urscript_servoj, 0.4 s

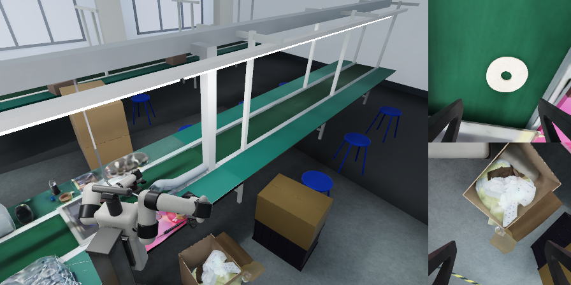R joints -65 89 -89 -130 -4 30 -51, 267 -297 156, -1 0 -100, 100 -1 -1, 89. L joints -34 13 -27 -66 -21 86 -52, 512 215 48, -3 4 -100, -40 -91 -2, 74. Camera -748 -570 1439, 83 12 -55, 15 -99 0
servoj([-1.1342, 1.5566, -1.5467, -2.2625, -0.0674, 0.5201, -0.8891]) # right
rq_move(2) # right
servoj([-0.5944, 0.2240, -0.4682, -1.1583, -0.3641, 1.5038, -0.9067]) # left
rq_move(44) # left

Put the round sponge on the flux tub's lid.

servoj([-0.5780, 0.2275, -0.4529, -1.1635, -0.3009, 1.5003, -0.8426]) # left
rq_move(46) # left
